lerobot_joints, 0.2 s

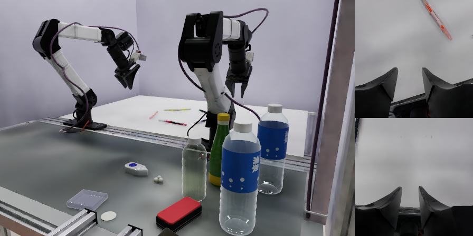R joints -2 49 49 -55 -4 -5, 207 -304 161, 57 4 -82, 6 -100 0, 31. L joints -19 58 52 -51 -1 3, 228 237 158, 53 -16 -83, -35 -94 -4, 45. Camera -770 -561 325, 85 45 -26, 47 -88 0
{"right_j1.pos": -2.4, "right_j2.pos": 49.5, "right_j3.pos": 49.5, "right_j4.pos": -54.5, "right_j5.pos": -3.7, "right_j6.pos": -4.7, "right_grip.pos": 36, "left_j1.pos": -18.8, "left_j2.pos": 57.6, "left_j3.pos": 52.5, "left_j4.pos": -50.9, "left_j5.pos": -1.2, "left_j6.pos": 3.2, "left_grip.pos": 53}

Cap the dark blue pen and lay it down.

{"right_j1.pos": -2.4, "right_j2.pos": 49.5, "right_j3.pos": 49.5, "right_j4.pos": -54.5, "right_j5.pos": -3.7, "right_j6.pos": -4.7, "right_grip.pos": 37, "left_j1.pos": -18.4, "left_j2.pos": 56.6, "left_j3.pos": 51.8, "left_j4.pos": -51.2, "left_j5.pos": 1.6, "left_j6.pos": 3.6, "left_grip.pos": 54}
